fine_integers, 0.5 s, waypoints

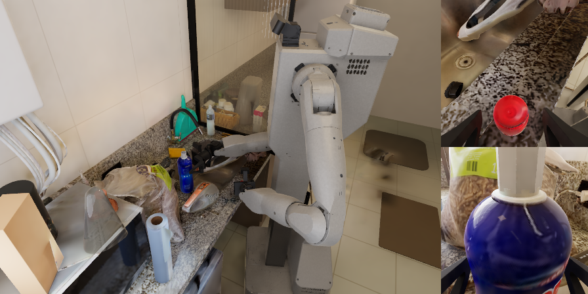R 533 58 379, 65 76 -7, 76 -65 0, 89. L 242 40 269, 14 -85 -50, -99 -16 0, 57. Camera 261 1120 1244, 7 -82 -56, -100 -9 0
53261,5804,37938,-17747,-8139,-16621,8861,24230,4027,26867,17356,-14737,10019,5722

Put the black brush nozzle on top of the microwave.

39667,-8459,41171,-20835,-5679,-18996,8959,24231,4021,26877,17359,-14715,10042,5800
